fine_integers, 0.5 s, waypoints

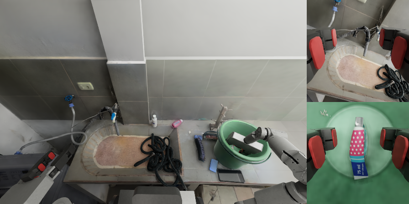R 456 -601 65, 25 -15 -96, -54 -84 -1, 106. L 255 507 432, 93 2 -36, 13 -95 29, 106. Camera -46 2 1109, 70 3 -71, 2 -100 -2
45584,-60103,6522,29149,-8540,4379,10600,25455,50715,43193,24237,4184,16734,10600

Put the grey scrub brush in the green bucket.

45841,-58670,25355,29870,-9675,5310,10600,25553,50524,43110,24255,4158,16723,10600
